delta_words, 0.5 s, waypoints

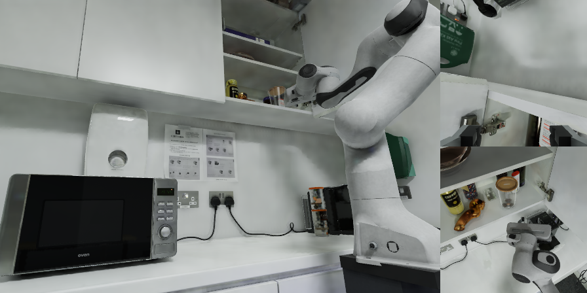R 458 -533 1175, 24 8 97, -96 14 23, 59. Camera 145, 1 -26 97, 100 4 0

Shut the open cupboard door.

R right 61 down 41 away 24 tipaway 9 cw 14 tipright 1 close 21
